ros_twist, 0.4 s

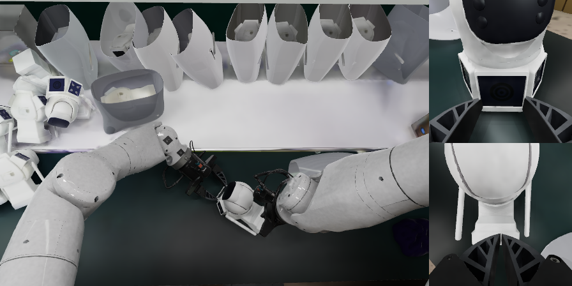R 265 -163 115, 9 14 -99, 81 -58 -1, 3. L 348 -30 32, -44 -69 -57, -84 55 -1, 55. Camera 149 -4 856, 41 -1 -91, 0 -100 1

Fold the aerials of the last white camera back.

right_twist: {linear: {x: -0.075, y: 0.096, z: 0.006}, angular: {x: -0.16, y: -0.24, z: 0.00}}
right_gripper: {position: 0.002}
left_twist: {linear: {x: 0.000, y: 0.000, z: 0.000}, angular: {x: 0.00, y: 0.00, z: 0.00}}
left_gripper: {position: 0.013}
